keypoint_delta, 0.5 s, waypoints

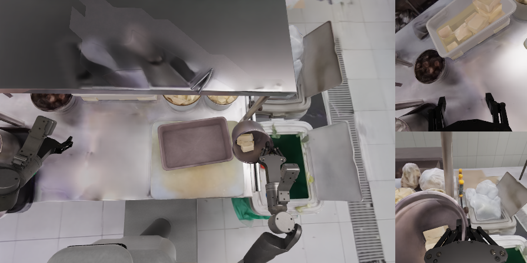R 287 789 156, 2 19 98, 100 -2 -1, 6. L -408 756 174, 2 73 68, 90 29 -34, 71. Camera 1054, 5 97 24, 100 -5 0

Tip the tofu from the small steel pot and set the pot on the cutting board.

R518516509527508498514506495 L500500500504501499495499502
